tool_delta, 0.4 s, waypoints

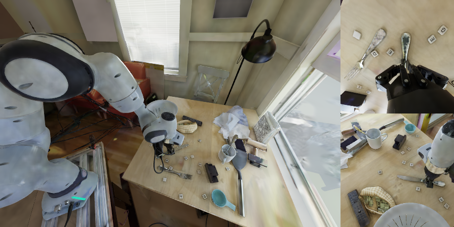R -21 696 365, 0 100 0, -39 0 92, 15. Camera 709, -1 68 73, 100 2 0

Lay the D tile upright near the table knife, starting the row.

R506485474500500491517
